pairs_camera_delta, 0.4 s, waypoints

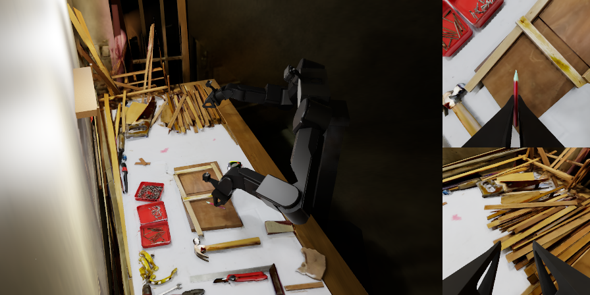R -87 -244 2274, -79 38 48, 22 -55 80, 53. L -18 231 1684, -35 68 64, 48 -45 75, 7. Camera 1228, 0 -83 -56

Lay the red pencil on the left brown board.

R: position x=+0 y=+0 z=+0 rotation rx=-0.1 ry=+0.0 rz=+0.0 grip=-1 | L: position x=+10 y=+37 z=+27 rotation rx=+0.8 ry=+0.4 rz=-0.9 grip=-6
